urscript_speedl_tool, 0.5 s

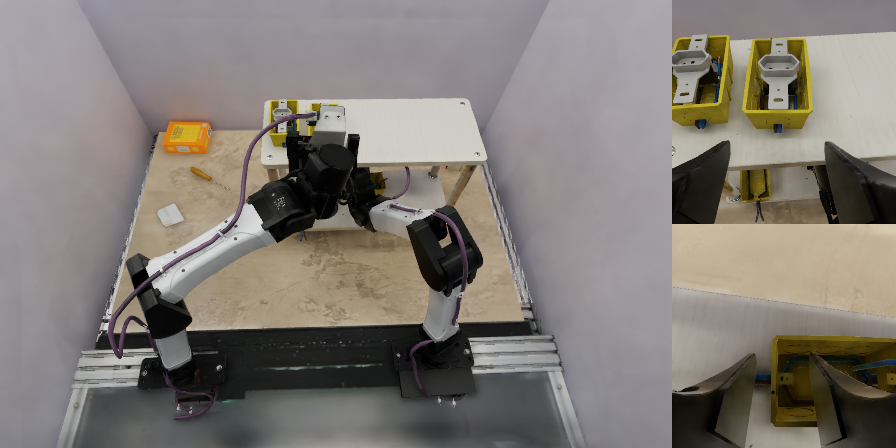R 68 873 649, -9 44 89, 98 -11 15, 45. L -11 584 512, 0 18 98, 100 1 0, 77. Camera 983, 2 87 50, 100 -3 0

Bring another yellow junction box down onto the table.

speedl(in_tool([0.000, 0.001, 0.000, 0.00, 0.00, 0.00]), a=5) # right
rq_move(255) # right
speedl(in_tool([0.000, 0.000, 0.000, 0.00, 0.00, 0.00]), a=5) # left
rq_move(24) # left
